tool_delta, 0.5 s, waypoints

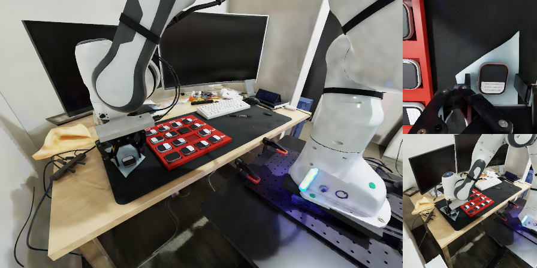R -243 350 411, 0 100 0, -79 0 -61, 66. Camera 368, 0 52 86, 100 -1 0

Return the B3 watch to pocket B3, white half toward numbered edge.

R501502502500501502501
